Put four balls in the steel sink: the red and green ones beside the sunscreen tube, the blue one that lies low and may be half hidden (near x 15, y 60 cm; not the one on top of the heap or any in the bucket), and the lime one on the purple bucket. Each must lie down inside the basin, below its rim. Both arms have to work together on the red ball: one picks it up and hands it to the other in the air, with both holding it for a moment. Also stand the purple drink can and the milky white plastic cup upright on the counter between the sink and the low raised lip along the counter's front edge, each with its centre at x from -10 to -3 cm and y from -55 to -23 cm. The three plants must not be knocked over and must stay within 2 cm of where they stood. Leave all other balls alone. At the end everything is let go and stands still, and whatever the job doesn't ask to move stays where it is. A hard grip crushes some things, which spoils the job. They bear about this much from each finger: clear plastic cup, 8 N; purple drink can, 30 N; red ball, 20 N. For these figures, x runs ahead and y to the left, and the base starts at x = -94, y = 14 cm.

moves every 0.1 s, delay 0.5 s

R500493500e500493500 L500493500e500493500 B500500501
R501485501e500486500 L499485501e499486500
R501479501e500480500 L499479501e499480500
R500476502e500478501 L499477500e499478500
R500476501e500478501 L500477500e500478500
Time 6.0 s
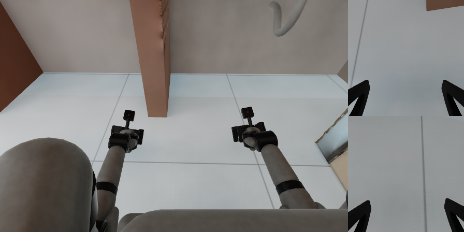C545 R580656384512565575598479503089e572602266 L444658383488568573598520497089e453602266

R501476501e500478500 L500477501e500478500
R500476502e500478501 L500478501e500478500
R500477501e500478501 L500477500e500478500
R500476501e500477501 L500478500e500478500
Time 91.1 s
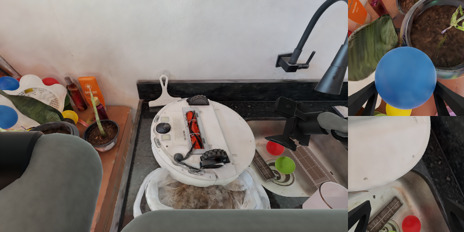C545 R566596342452565559539455580089e615514250 L378578333556576533536513408066e406517254

R435473524511492509500e490538538 L558493540499496484500
R437472527510492510500e484536541 L560494537497496486500
R439468530510492509500 L561495535496496487500
R442466529510492509500 L564498529494496489500
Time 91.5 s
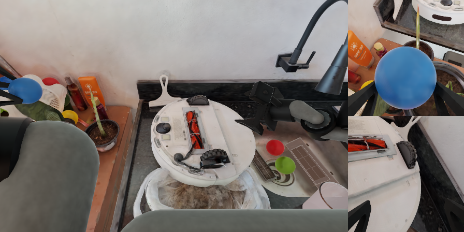C545 R540585351437544563538447576089e616525258 L400566345573558536542504409066e408512253

R449473526508492508500 L565502524493495491500
R463482519505495506500 L568503520492495493500e502535518
R473483513504496505500 L570497520492496495500e508531525
R486489506502498503500 L571494521492498497500
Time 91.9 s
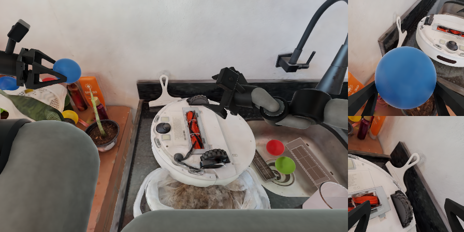C545 R518576359426529561537442573089e612539270 L421563360580546539547493412066e406520255

R497495504 L571495523492498498500
R500498501 L565499520491499498500
R502499501 L557498519491500499500
R502499501 L540497515494499500500
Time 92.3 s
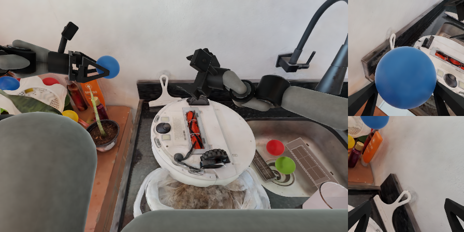C545 R499567369418515555536439570089e603551283 L450567370582542540553473419066e406537263

R501499501 L530495511497500500500
L514497505
L505498503
L500500501
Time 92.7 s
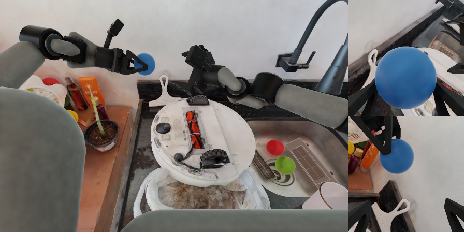C545 R497566369417514555536439570089e601553284 L475569378582546535554460426066e413546276

hold
hold
hold
hold
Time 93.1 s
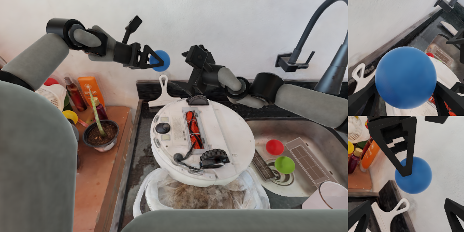C545 R497566369417514555536438570089e601553285 L482568380582546533553458427066e418547283

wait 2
R494499506
R488500512
R479500518
R474499520
R473498518
R475498516501498499500
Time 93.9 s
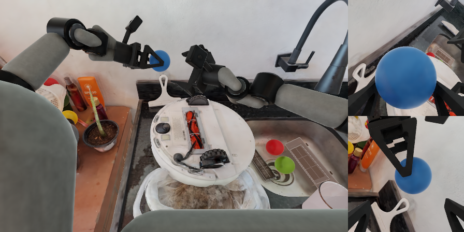C545 R497566370418514555537439570089e600554286 L482568380582547533554458427066e418547283

R479500512
R482500509
R489500503499499500495
R495499500499499500495
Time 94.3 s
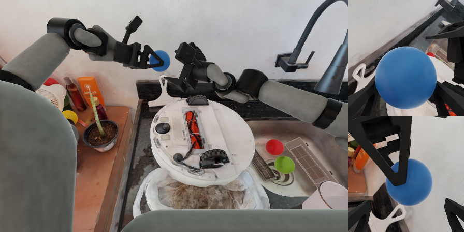C545 R490567378418513556538438569089e594557291 L482568380582547534554458427066e418547283

R499499499500499500494
R498499499500499500494
R498499499499499500494
R499499499500499500494
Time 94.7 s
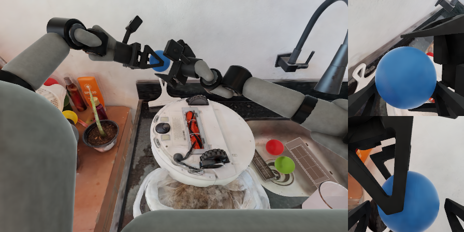C545 R483567383418513556537438569088e586559295 L482568380582547534554458427066e418547283

R499499499500500500494
R499499500500500500494
R499499499500500500494
R499499499500500500494
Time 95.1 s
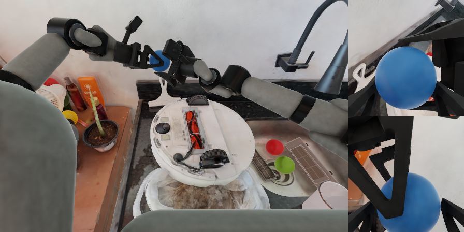C545 R483567383418514555536438569078e586559295 L482568380582547534554458427066e418547283

R499499499500500500494
R499500500500500500495
hold
R499499499500500500507
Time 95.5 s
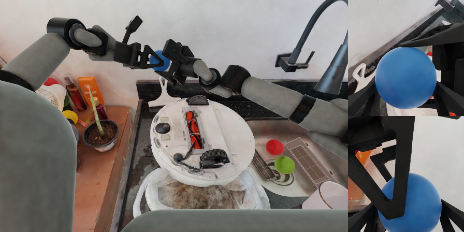C545 R483567383418514555536438569070e586559295 L482568380582547533554458427066e418547283

L501499500500500500525
L501499500500500500525
L500499500500500500516
hold
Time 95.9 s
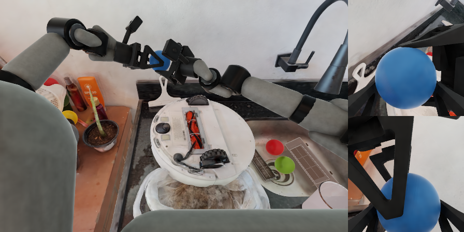C545 R483567383418514555536438569067e586559296 L482568380582547533554458427066e418547283

hold
hold
hold
R504499497500499498500 L489493496
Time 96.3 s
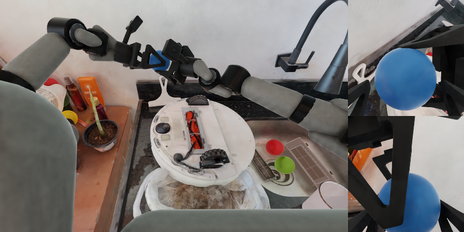C545 R483567383418514555536438569067e586559296 L482568380582547534554458427089e418547283

R508500494500499496500 L479488491499499500500
R518501487500499492500 L460484483497497501500
R526506482500499489500 L446484477495495503500
R539510472500497483500 L436490472492493504500
R550513463499497479500 L433495469491493504500
R557516460499498478500 L431498468491492504500
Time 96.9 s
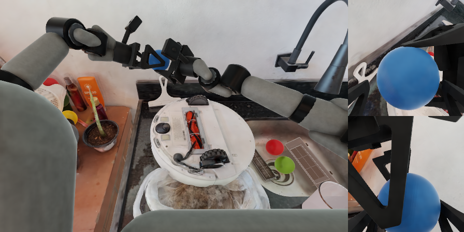C545 R483565381418514555535436569067e588557294 L479566379581547534554458427089e416545280

R557517460499498479500e535456456 L431500468491490505500
R557519460497498480500e528457454 L433502467491489505500
R557520460497498482500 L434502466491489505500
R558520460496497484500 L434504463492488505500
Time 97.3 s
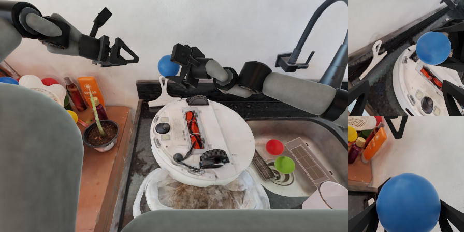C545 R496568369420531551517430569067e599546286 L456561369577553536562455436089e409533269

R558518461496497484500 L435505461493487505500
R559518464495497485500 L438503459494487505500
R558519464494496487500 L440497461496487504500
R559522467493496488500 L443498459498487504500
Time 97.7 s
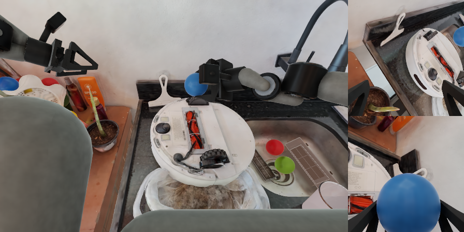C545 R517575353429552548496430571067e611529270 L430561356568562540573452451089e407516254

R560525468493495489500 L445502456498486504500
R562531472492494490500 L447504454498486505500
R560536473490494491500 L448505455499486505500
R554544477488492492500 L450509454500486505500
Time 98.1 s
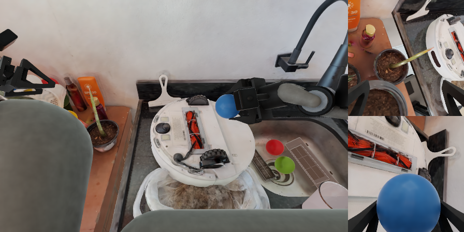C545 R539582338438568540479437574067e614514253 L404566340555570545583453471089e413500245

R548549480487490492500 L452513453499486506500
R537556487486489493500 L454516453499486507500
R524561490485488495500 L453518454499485508500
R514565493484487495500 L458520456499485507500
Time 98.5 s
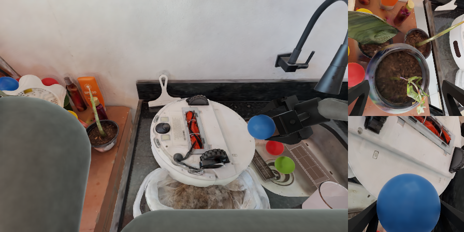C545 R559591328444578530466446577067e613509245 L384570323542575551590458487089e417494240

R508568493483487495500 L463518462499486507500
R501564493483488495500 L474515473499490506500
R498561491482488495500e486557535 L483511483500493504500
R495549492484490496500e482548530 L493505495501496501500
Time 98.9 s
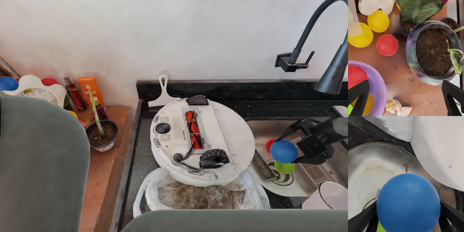C545 R578612322452587508450465579067e615517252 L365578303525579557594466507089e419492237

R494539496487492497500 L498502498
R494527497491493498500
R497521497492495498500
R498511496495496499500
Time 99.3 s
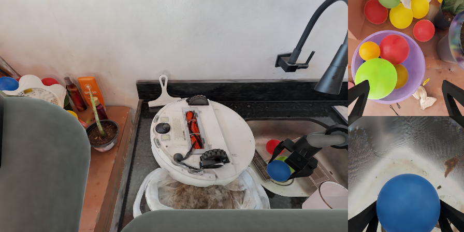C545 R584638320462590480435490575067e615539265 L351584288507581558594475524089e419494236

R500503499
R501499498
R503499498
R503499498
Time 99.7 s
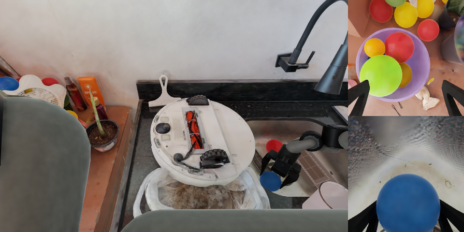C545 R582654318470586459427507568067e608555275 L350585287505581558593476526089e419494236

R502499498
R502500498
R502500499
hold
hold
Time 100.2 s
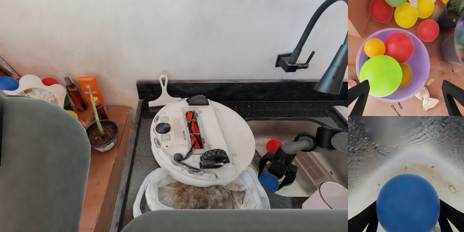C545 R582655318470586458427508567067e607557276 L350585287505581558593475526089e419494236

hold
hold
R500499500500500500517 L495504494500498502500
R500499500500500500517 L489509488499495504500
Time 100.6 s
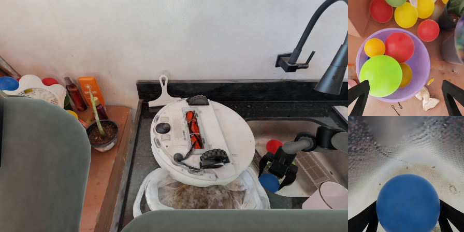C545 R582655318471586458426508567067e607557276 L350585287505581558593475526089e419494236

R500499500500500500510 L487514482499490505500
L487515483500488506500
L492516494500491504500
L499518509501495502500
L501519517
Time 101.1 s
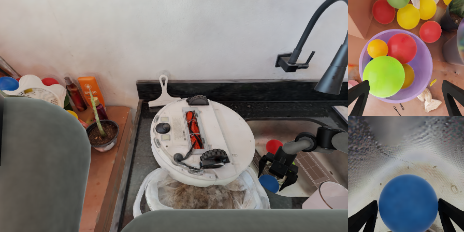C545 R582655318471586458426508567077e607557276 L349586286502581559593478528089e419495236

L501521517
L499517514
L498512512
L499505507500500500495
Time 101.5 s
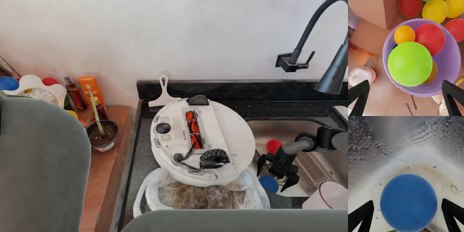C545 R582655318471586458426508567082e607557276 L343593281486581557589486543089e417497237

L500501504500500500495
L499497502500500500494
L499497501500500500494
L500498501500500500494
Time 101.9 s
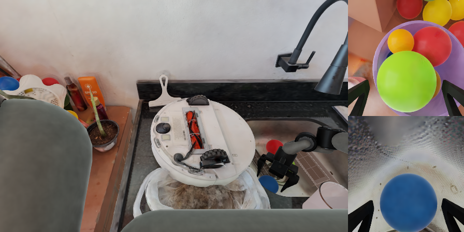C545 R582655318471586458426508567082e607557276 L343601286487581557589485543089e414502239

L500498501500500500494
L500498501500500500494
L500498501500500500494
L500499500500500500494
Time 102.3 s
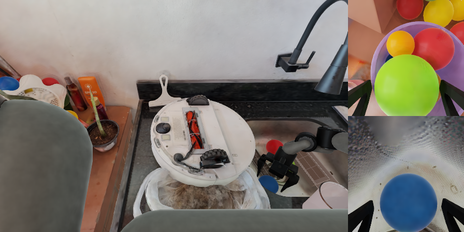C545 R582655318471586458426508567082e607557276 L343602287486581557589485543082e414503240

L500499500500500500494
L500499500500500500494
L500499500500500500495
hold
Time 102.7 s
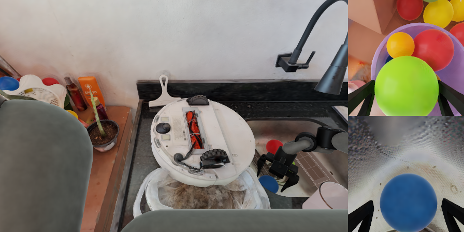C545 R582655318471586458426508567082e607557276 L343601287487581557589485543072e414503240

R501487503 L500498500501501500507
R503475505 L500496500
R503462510505507505500 L500493499501504500500
R505456511510514508500 L501490500502506500500
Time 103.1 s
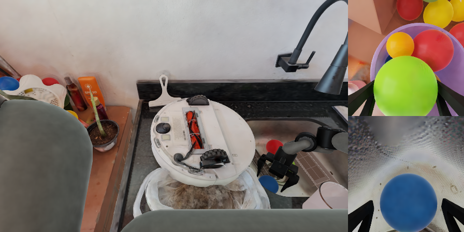C545 R582655318471586458426508567082e607557276 L343601287487581557589485543069e414503240

R503454507512517510500 L504474504503510499500
R499454505512517510500 L507459509504513498500
R492452506511517511500 L517451527506515498500
R488451506511517511500 L529455539506517497500
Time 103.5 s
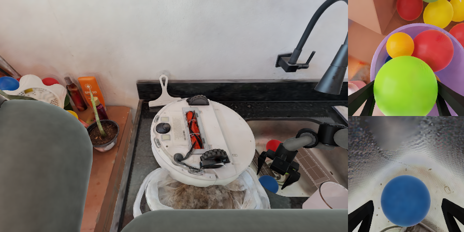C545 R581647320467586460427503568082e609551274 L343601288488580558590484541069e414502240

R483450506512517512508 L541467548505517495500
R480450506512517512508 L544475549505516494500
R474451508511517512505 L546478549504515494500
R468452510511517512500 L546478549504514495500
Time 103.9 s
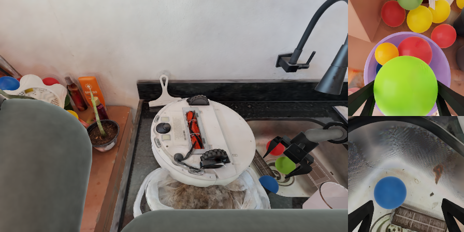C545 R579628323446583485446480582082e615536264 L346588293499578563595481526069e416499238

R458454515511516513500 L551480549504514495500
R452457518510516513500 L553484547504514495500
R447462522509513513500 L553485545503514495500
R446466524509511512500 L553487544503514496500
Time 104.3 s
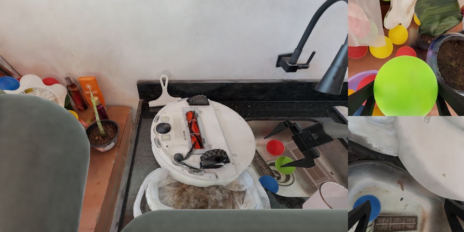C545 R569608325431572511471459586089e616522255 L362576313518573566596473503069e417495237

R446471531508509512500 L556489542503514496500
R440472531506506513500 L558491540503513496500
R443473536505505512500 L560493539503513496500
R443470538506504512500 L561494537503513496500
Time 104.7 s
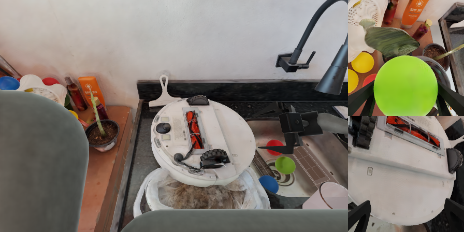C545 R549591332425555536498444583089e615517252 L383569333536567565593467483069e416497239

R445471541506503513500 L564497535503513496500
R448475543504503513500 L565500532502513496500
R453477541503503512500 L567503529502513495500
R457479536503502512500 L568504527503513495500
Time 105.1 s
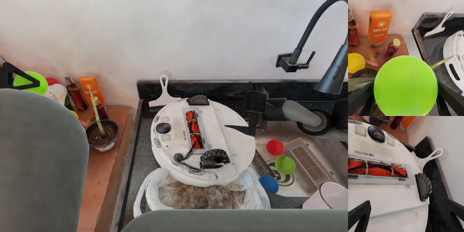C545 R528581345422540548516438577089e614525261 L405564350551562560586463465069e412503244

R469484527502501509500 L570507524503513496500
R479489520500501506500 L571507523503512496500e507537537
R489495509500501503500 L573506522503512495500e513533539
R499500505 L571502522503511496500
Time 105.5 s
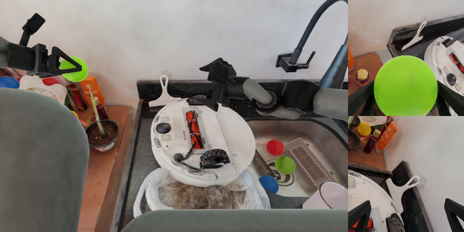C545 R507570361418523553529436571089e608538277 L430562364563556553577461450069e408515254

R500502501 L565503519503510497500
R501502501 L560505515502509497500
R501501501 L543504511501507498500
R501502501 L531502507501505499500
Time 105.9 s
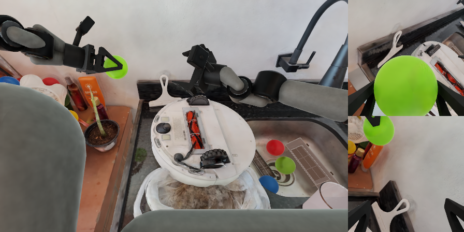C545 R498564369417513554535437569089e602546285 L458567373574551543565458437069e409531268

R500501502 L516500503
L506500500
hold
hold
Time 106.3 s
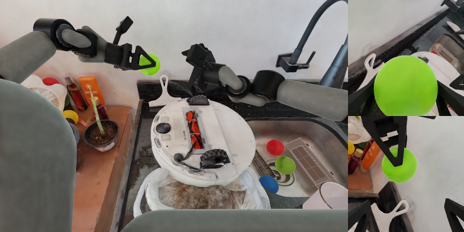C545 R497565369417513554535437570089e601547286 L480568380581547535556458428069e415540280

hold
R494501505
R486502510
R478503515
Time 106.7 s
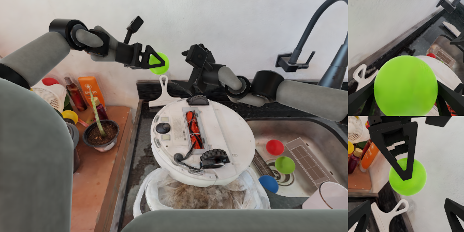C545 R497565370417513555536438570089e601547286 L483568381582546534554458427069e418542283

R473502517
R473502517
R474501514
R480500510
R484499508
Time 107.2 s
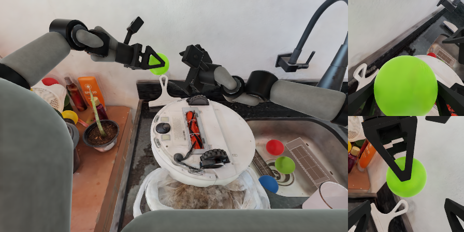C545 R493567374418514556537438569089e597550289 L483569381581547534555459427069e418542283

R491499504500499500495
R496498502500499500495
R499498500500500499494
R500499500500500499494
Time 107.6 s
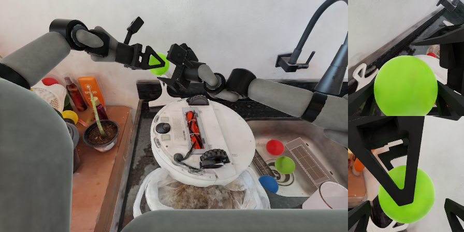C545 R484569380418513556537438569089e589554295 L483569381581547534554459427069e418542283

R499498499500499500494
R499497499500499500494
R499497499500499500494
R499497500500499500494
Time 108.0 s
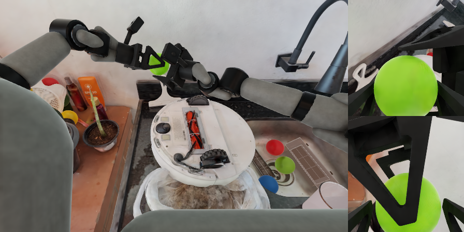C545 R482569381418514556537438569083e586555296 L483569381581547534554459427069e418542283

R499497499500500500494
R499498499500500501494
R499498499500500501494
R499498499500500500495
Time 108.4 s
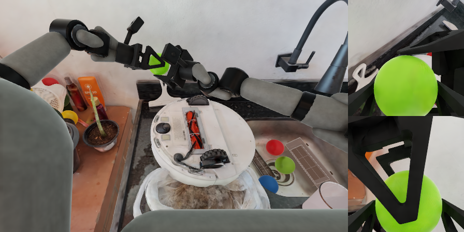C545 R482569382418514556536438570074e586555296 L483569381582547534554459427069e418542283

R499498499
R500499499500500500507 L500499501500500500522
R499498499 L500499500500500500522
L501499500500500500514
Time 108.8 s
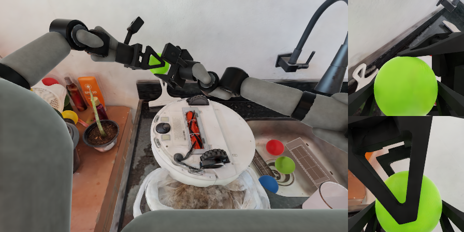C545 R482569382418514555536438570069e586555296 L483569381582547534554459427069e418542283

R502501502
R502501502
hold
hold
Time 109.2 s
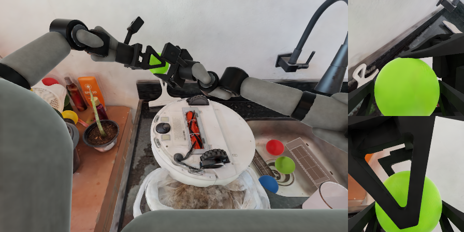C545 R481568381417514555536438570069e586555296 L483569381582547534554459427087e418542283

R506501498 L492495497
R510500495499500499500 L484490494
R519500488498501497500 L476483491
R526501483497501496500 L472477492
R541505474495503493500 L472475491
R553510468493504491500 L474476491
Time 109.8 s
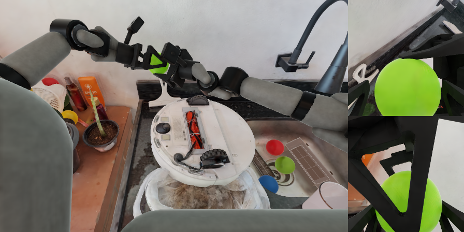C545 R482569381418514555536438570069e587555296 L483569381582547534554458427089e418541283

R560513466492505491500 L475477491
R562515467492506491500 L475476491
R561517465492506491500e530462453 L479479493
R560517465491506492500 L482482494
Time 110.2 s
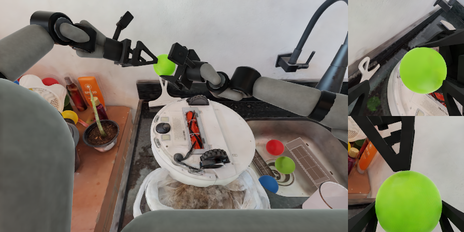C545 R491568374419520555534439572069e596549289 L474562377582547533554458427089e414536278

R559519465490506493500 L490489496
R559520464489506493500 L494493499
R559520466489505494500 L498495500
R559520469489505495500 L499495500
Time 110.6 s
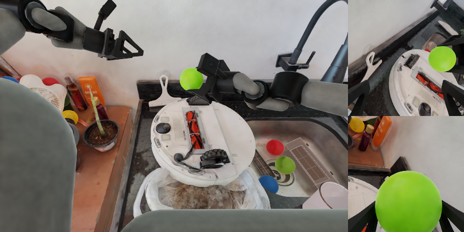C545 R514574360426536557531443576069e609534274 L466555374582547534554458427089e411531273

R560523472488505495500 L499495500
R560527475486505496500 L499495500
R560533481485504497500 L499496500
R557538484485503498500 L499497500
